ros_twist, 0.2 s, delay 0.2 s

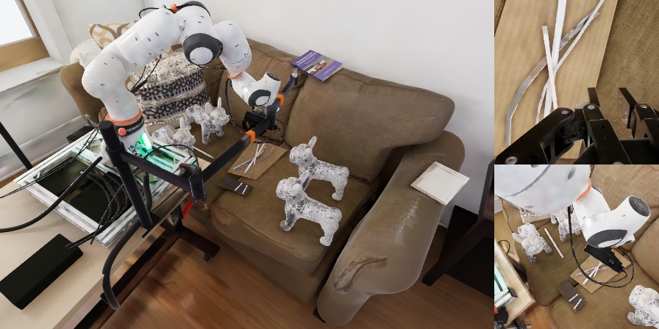R 449 -282 168, -18 22 -96, -31 91 27, 25. Camera -531 -898 1138, 59 38 -71, 55 -84 0

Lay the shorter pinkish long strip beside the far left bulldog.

twist: {linear: {x: -0.005, y: -0.010, z: -0.015}, angular: {x: -0.05, y: -0.01, z: 0.05}}
gripper: {position: 0.024}
